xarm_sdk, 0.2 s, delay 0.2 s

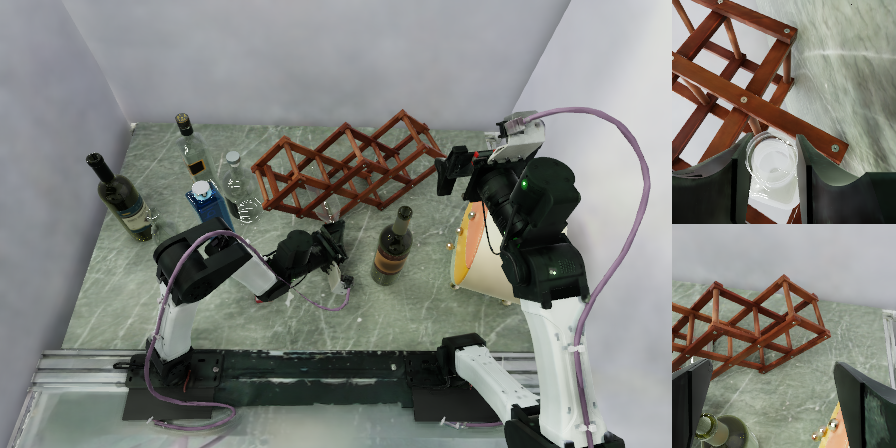R 267 -257 421, 98 17 -11, 17 -99 0, 87. L 330 -57 69, 57 -77 -27, -8 28 -96, 29. Camera -191 -10 947, 52 -4 -85, 0 -100 4
right.set_servo_cartesian([266.5, -256.9, 420.9, -177.6, -83.5, 7.6])
right.set_gripper_position(850)
left.set_servo_cartesian([330.0, -56.8, 68.8, -106.0, 5.7, -145.0])
left.set_gripper_position(283)

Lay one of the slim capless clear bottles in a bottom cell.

right.set_servo_cartesian([266.5, -256.9, 421.1, -177.6, -83.6, 7.6])
left.set_servo_cartesian([326.7, -53.5, 36.1, -111.5, 2.6, -145.3])
left.set_gripper_position(0)
